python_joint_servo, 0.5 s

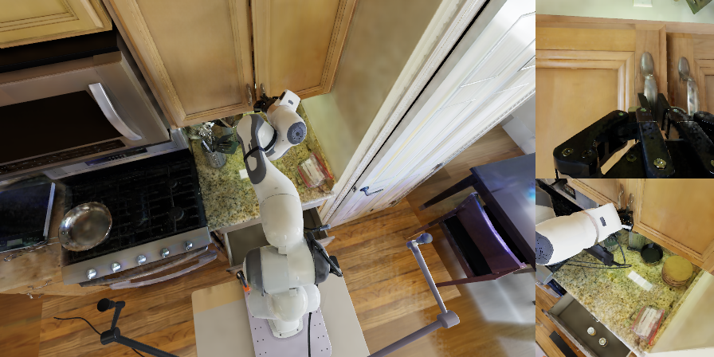R joints -8 -1 -1 -108 49 163 -53, 729 -116 604, 88 8 -46, -9 100 0, 14. Camera 4 59 1400, 42 -11 -90, -25 -97 0
arm.servo_j([-0.146, -0.021, -0.011, -1.884, 0.850, 2.842, -0.934])
arm.gripper.move(0.014)

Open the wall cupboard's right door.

arm.servo_j([-0.172, -0.266, -0.129, -2.097, 0.991, 2.644, -1.194])
arm.gripper.move(0.000)
